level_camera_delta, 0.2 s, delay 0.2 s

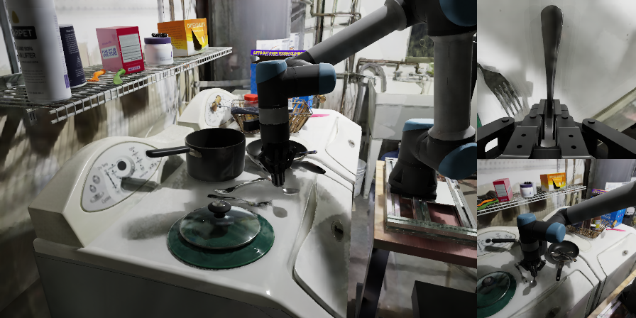R 106 412 857, 10 99 -10, 85 -3 53, 6. Camera 467, 0 38 92, 100 0 0

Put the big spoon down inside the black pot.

R470385547514524504494
